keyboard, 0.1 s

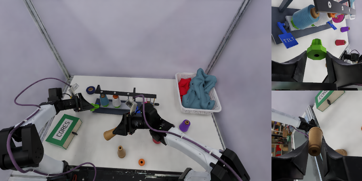R -89 631 267, -95 29 13, 32 75 58, 32. L -273 698 444, 77 43 48, 60 -74 -31, 47. Camera 849, 0 77 63, 100 0 0

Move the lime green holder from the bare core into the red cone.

R> r2 s2 i1 l2 x32 L> a6 f3 e1 j1 x44
